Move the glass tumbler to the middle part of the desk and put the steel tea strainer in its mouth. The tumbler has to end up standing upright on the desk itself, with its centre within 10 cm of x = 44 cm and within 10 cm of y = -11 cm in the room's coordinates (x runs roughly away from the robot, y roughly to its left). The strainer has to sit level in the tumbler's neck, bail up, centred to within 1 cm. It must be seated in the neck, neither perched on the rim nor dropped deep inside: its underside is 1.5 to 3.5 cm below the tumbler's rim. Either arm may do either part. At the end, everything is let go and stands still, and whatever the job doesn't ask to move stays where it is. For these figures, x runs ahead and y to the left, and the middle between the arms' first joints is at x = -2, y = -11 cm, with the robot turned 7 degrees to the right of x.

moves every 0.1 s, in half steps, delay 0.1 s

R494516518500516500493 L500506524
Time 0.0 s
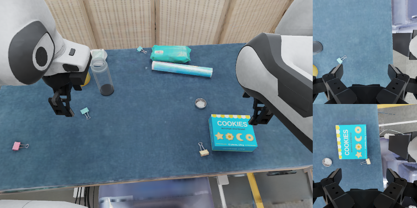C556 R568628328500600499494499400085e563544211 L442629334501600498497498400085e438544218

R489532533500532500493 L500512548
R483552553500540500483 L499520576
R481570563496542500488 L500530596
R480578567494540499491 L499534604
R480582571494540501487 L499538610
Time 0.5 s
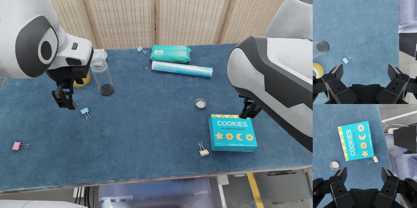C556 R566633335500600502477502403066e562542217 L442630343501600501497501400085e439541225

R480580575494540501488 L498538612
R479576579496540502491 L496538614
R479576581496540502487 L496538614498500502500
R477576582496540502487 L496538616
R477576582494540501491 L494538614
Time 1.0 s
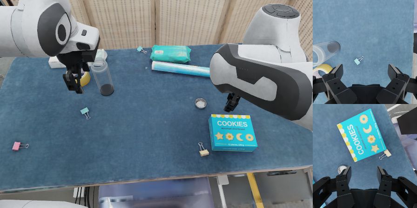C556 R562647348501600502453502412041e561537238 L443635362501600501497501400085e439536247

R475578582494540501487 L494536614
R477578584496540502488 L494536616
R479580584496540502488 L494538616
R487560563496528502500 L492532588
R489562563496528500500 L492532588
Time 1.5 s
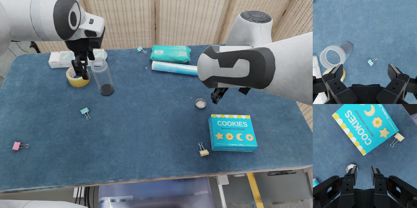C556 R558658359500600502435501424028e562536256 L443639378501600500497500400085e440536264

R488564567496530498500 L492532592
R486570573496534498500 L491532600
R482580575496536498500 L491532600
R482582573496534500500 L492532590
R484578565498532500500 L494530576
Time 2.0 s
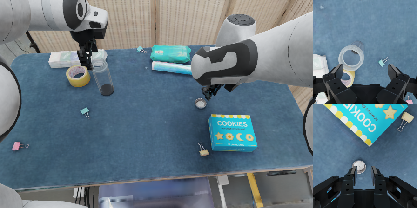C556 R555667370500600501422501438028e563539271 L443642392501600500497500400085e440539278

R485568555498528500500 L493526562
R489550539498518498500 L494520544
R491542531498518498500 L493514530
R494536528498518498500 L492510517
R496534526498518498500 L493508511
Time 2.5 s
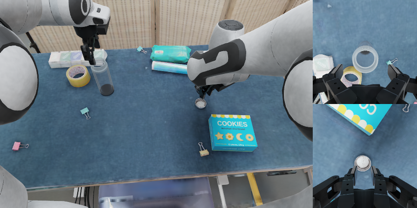C556 R553676377500600500414500449028e564544283 L443645400501600500497501400085e440542286

R496534524498516498500 L493508507
R498534522498514498500 L494510505
R498534520500514498500 L494510505
R498534518500514498500 L494508503
R498532518500512498500 L496504502
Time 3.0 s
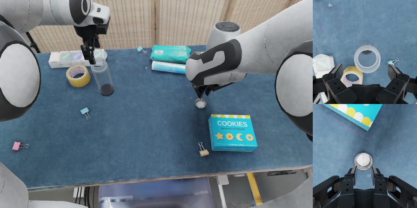C556 R552680379500600500409500458028e564546287 L442646401501600500497500400085e440543288

R499526514498508498500
R501520512498506498500 L500496498
R501516510 L500496496
R501514508 L500498496
R501514506 L500498496
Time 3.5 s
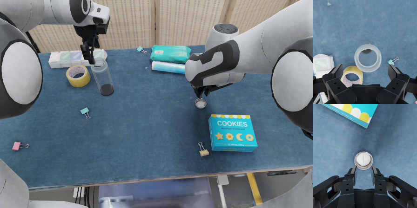C556 R552682380500600500408500461028e564547289 L442646401500600499497499400085e440544289

R501514506
R501512506
R502510504
R500504504
hold
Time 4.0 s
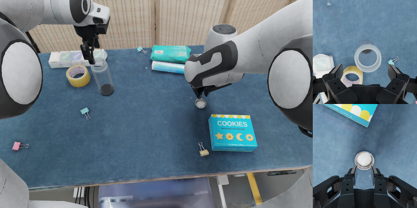C556 R552684381501600499408500462028e564548291 L442646401500600499497499400085e440544288

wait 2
R500498496
R502498496
R502498496
R500498496
R500498496
R500498496
R500498496
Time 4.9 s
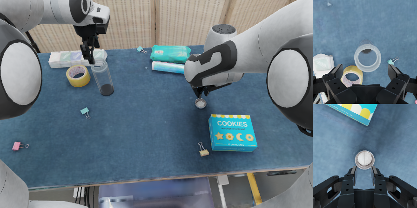C556 R552684382501600500407500462028e564548291 L442646401500600499497499400085e440543288

R500498496
R500498496
R500498496
R500498496
R500498496
R500498496
R503510492 L506520499
R503524488 L513538493
R503532486 L512562495
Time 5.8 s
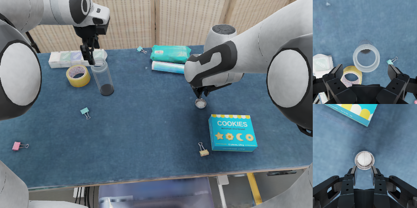C556 R552685381501600499408500462028e564548291 L442647400500600498497498400085e440544288

R505540492 L512580501
R502542498 L509578507
R502544504 L507572513
R499540508 L507558517
R497534512 L506544519
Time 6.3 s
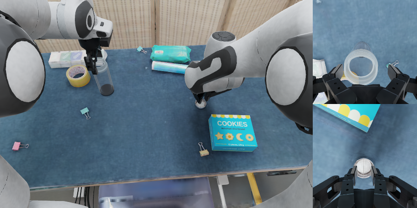C556 R553689378501600498408500461028e564549293 L443658397500600498496498400085e440544290

R497526512 L506530519
R497518514 L506520519
R497514514 L506514519
R499512514 L505512516
R499512514504500500472 L505512514504498500460
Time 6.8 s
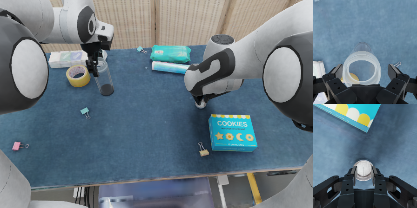C556 R553691378501600498408500461028e564550294 L443661398500600498496498400085e440545292

R499512514504500500472 L503510510502498500460
R499512512502500500476 L501506508502498500460
R497510508502502500484 L502502504500498500460
R497506508500500500493 L500500502500498500460
R497504506 L500500502500498500460
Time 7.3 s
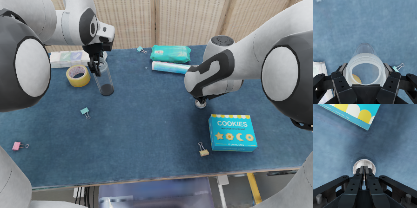C556 R553692379501600500408501462002e564550295 L444662399500600500496500400065e441546293

R500504504 L500500502500500500460
R500504502
R500504500
R500504498
R500504498
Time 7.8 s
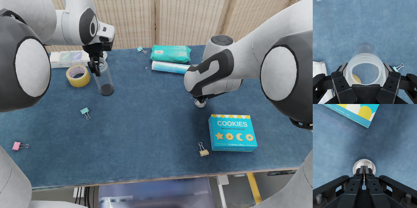C556 R552692380501600500408501462002e564550295 L444662400500600500497500400065e441546293

R500504496
R500482496 L500478502
R500462496 L500458502
R500424496 L500424500
R500390496 L500394496
R499370492 L507380485
R497364488 L514378473
R494396481 L513408469
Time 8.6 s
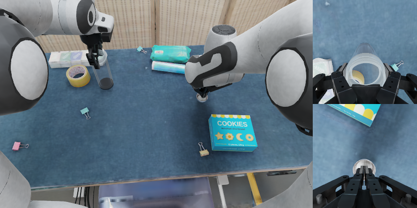C556 R553682382502600500407502462002e564548291 L444652402500600501496501400065e441545291

R494432477 L509438469
R494462475 L502464472
R494480475 L500478474
R494484475 L498482476
R494484477 L498482476
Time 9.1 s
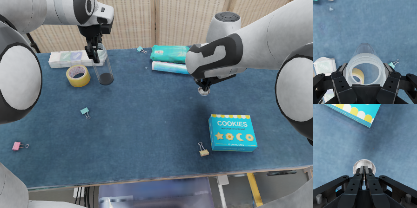C556 R553674382503600500407503462002e564544285 L446645401500600501496501400065e441543287

R496482480 L500480480
R499484484 L499482484
R501486488 L499488488
R503492492 L499496492
R502498498 L498502496
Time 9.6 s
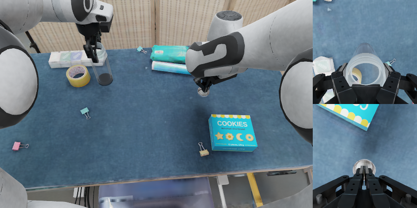C556 R552671379501600499408501461002e563543282 L446642398500600500496500400065e441542285

L500506498
R500504504 L500506502
R500504504 L500502504
R500504504 L499500506
R500504504 L497500506
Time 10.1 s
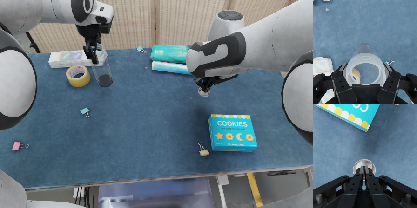C556 R553671379501600499408501461002e564543282 L445643398500600499496499400065e441542284

R500504504 L497500506
R500504504 L497500506
R500504504 L499500506
R500504504 L499500506
R500504504 L501500506
R500504504 L501500506
R499502506 L501500506
R499500506 L499500506
R499500506 L500500504
R499498506
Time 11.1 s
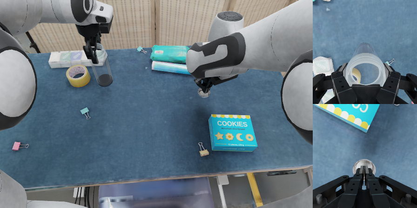C556 R553672379501600499408500461002e564543282 L446643398500600500496500400065e441542284

R499500506
hold
hold
hold
hold
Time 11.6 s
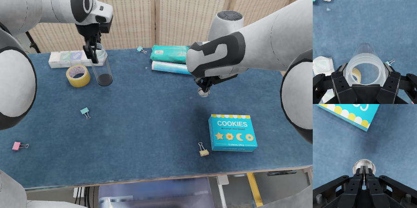C556 R552671380501600499408500461002e564543282 L446642398500600500496500400065e441542284

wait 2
R498482500 L521502488
R498466498 L541502471
R496448498 L562502453
R495434492 L576502436
R493422485 L581498425
R492416481 L579494416
R492412479 L576490414
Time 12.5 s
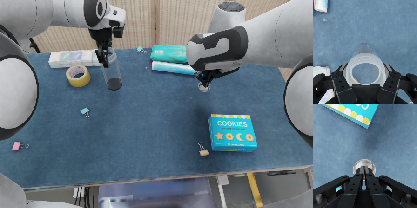C556 R552664382501600501408501461002e563542279 L458644393501600499496499400065e443541282

R492412479 L572490412
R494434479 L548492430
R494436479 L548494430
R492436477 L552496430
R492430479 L563496423
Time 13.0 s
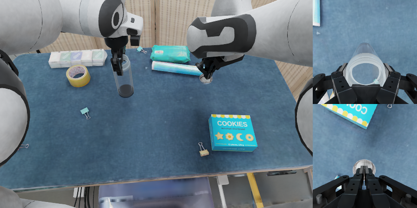C556 R551651381501600501408501462002e563539272 L472643382500600499496499400065e445538274

R492442479 L550496434
R492442479 L554498432
R492444479 L556498431
R492444479 L558500427
R492444479 L560518427
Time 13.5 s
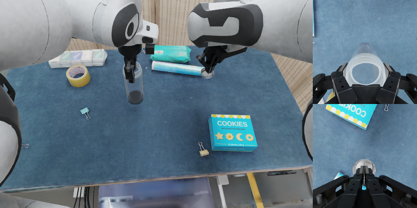C556 R551643381501600501408502462002e562538269 L482643374499600499495499400065e446537269

R490444479 L556534431
R492458479 L537554445
R492470479 L520564458
R494482479 L507564468
R496488480 L502552478
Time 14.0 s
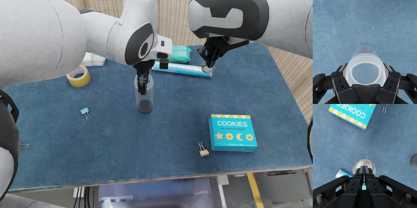C556 R550636381501600501408502462002e562538266 L491651366499600500495500400065e447537268

R496490482 L501544484
R496490482 L501538486
R495490484 L501534488
R497490488 L501532488
R501494492 L501528488
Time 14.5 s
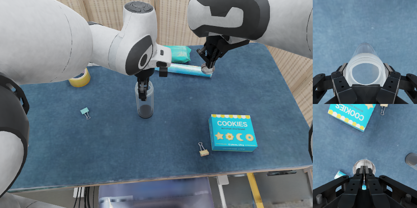C556 R549635379501600499408501461002e562537265 L491658366500600500495500400065e448538270

R502500496 L501526488
R504504498 L499526488
R504506498 L499526486
R502506498 L499522486
R500506498 L499516486
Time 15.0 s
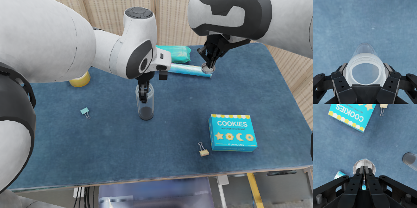C556 R549635379501600499408501461002e562537265 L491661366500600500496500400065e448538272

L499510488
L499506488
L497506488
L497504488
L497502490
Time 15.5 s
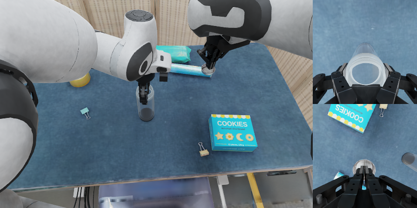C556 R549635378501600499408500461002e562537265 L491662365500600500496500400065e448538273

L497500494
L495500494
L495500494
L495500494
L496500496
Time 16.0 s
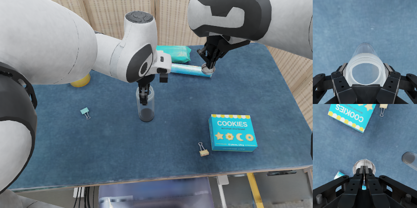C556 R549635379501600499408501461002e562537265 L491662364500600500496500400065e448538272

L496500498
hold
hold
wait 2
L500500500500500500520
L500500500500500500520
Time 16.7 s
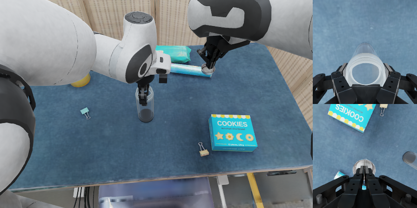C556 R549635379501600499408501461002e562537265 L491662364500600500496500400065e448538272

L500500500500500500520
L500500500500500500514
L502500500500500500505
hold
hold
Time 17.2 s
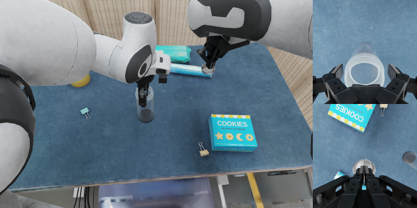C556 R549635379501600499408501461002e562537265 L491662364500600500496500400085e448538271

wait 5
L502472500
L500444500
L500416500
L500398498
L500390498
L500416496
R482498496 L483426490
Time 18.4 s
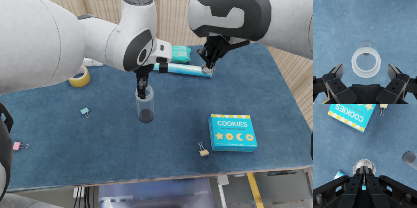C556 R549635379501600499408501461002e562537265 L490648365499600502496502400085e446537264

R467498491 L465434487492500497500
R455498488 L453436484492500497500
R437500483 L435450482494502496500
R428498478 L421464479494502496500
R420498475 L410480474495502494500
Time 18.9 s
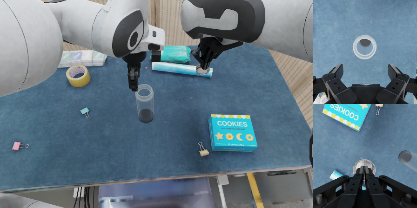C556 R543635377500600499408500461002e561537264 L483637364498600502498502400085e444536256

R438498479 L428492474495504494500
R436498478 L426496470495504494500
R434498476 L425496467494504496500
R424498475 L415496467494504496500
R436498478 L428496470496504496500
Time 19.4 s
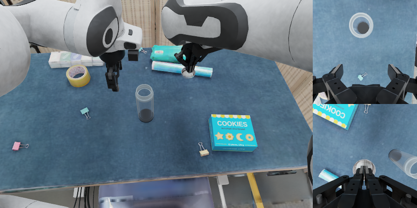C556 R530635374501600499408500461002e559537263 L468635361498600502498501400085e441536249

R434498478 L424494471496504496500
R432498478 L420494469496504496500
R424498477 L410494468496506498500
R435498482 L424496473496506498500
R431498482 L420496473498506500500
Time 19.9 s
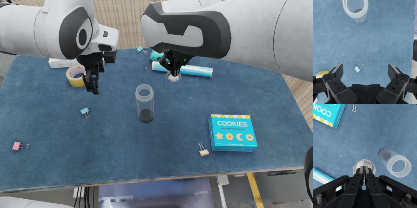C556 R516635369501600499408500461002e557537262 L453635358500600501499501400085e438536243

R427498484 L416494473
R419498483 L408494470
R433498488 L424494473
R434504492 L432496474
R440510499 L442496477496506500500
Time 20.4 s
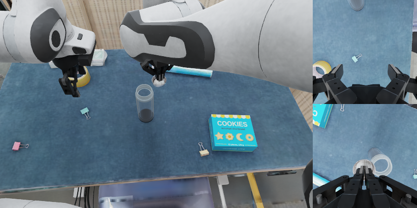C556 R504635364501600500408501461002e555537262 L439634355500600501499501400085e437537239

R442516501 L448496479496506500500
R446516503 L451496482496504500500
R455514506 L461498483
R467516509 L473498486
R477518512 L483498487498506500500
